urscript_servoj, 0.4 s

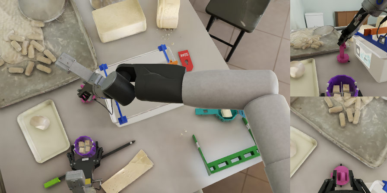R joints 81 12 -104 -69 107 31 -24, 570 86 87, 48 36 -80, 61 -80 0, 25. L joints 33 11 10 -110 -3 3 -1, 392 151 33, 93 -22 -31, -24 -97 -1, 70. Camera 181 27 968, 30 -12 -94, -38 -93 0
servoj([1.4166, 0.2084, -1.8224, -1.2046, 1.8605, 0.5389, -0.4207]) # right
rq_move(165) # right
servoj([0.5771, 0.1985, 0.1745, -1.9224, -0.0595, 0.0503, -0.0163]) # left
rq_move(0) # left

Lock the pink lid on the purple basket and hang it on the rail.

servoj([1.4144, 0.2094, -1.8232, -1.2136, 1.8607, 0.5289, -0.4379]) # right
rq_move(255) # right
servoj([0.5771, 0.1947, 0.1748, -1.9196, -0.0639, 0.0481, -0.0203]) # left
rq_move(59) # left
